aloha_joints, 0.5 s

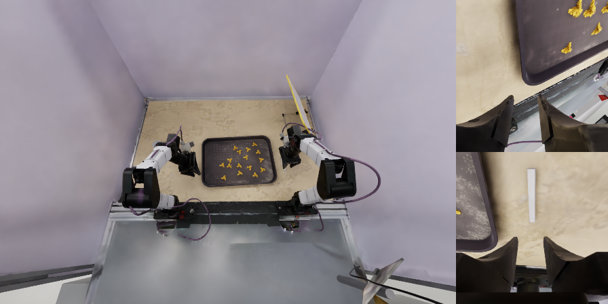R joints 4 84 49 -48 -1 -4, 219 -289 55, 10 1 -100, 12 -99 0, 36. L joints -3 81 44 -49 31 -6, 183 201 73, 1 -53 -85, 3 -85 53, 35. Camera -153 43 962, 45 -1 -89, -3 -100 0
[-0.058, 1.418, 0.762, -0.850, 0.545, -0.112, 0.39, 0.068, 1.465, 0.848, -0.836, -0.014, -0.063, 0.40]

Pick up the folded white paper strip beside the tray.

[-0.100, 1.475, 0.713, -0.723, 0.541, -0.162, 0.33, 0.073, 1.547, 0.859, -0.760, -0.011, -0.059, 0.40]
